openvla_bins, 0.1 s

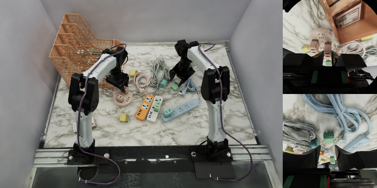R 206 -74 1061, 0 50 86, 72 60 -35, 53. L -98 -33 1014, 0 50 86, 48 -76 44, 27. Camera 948, 0 -50 -87

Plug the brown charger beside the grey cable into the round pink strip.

128 128 128 128 128 128 157 128 129 129 128 128 128 0
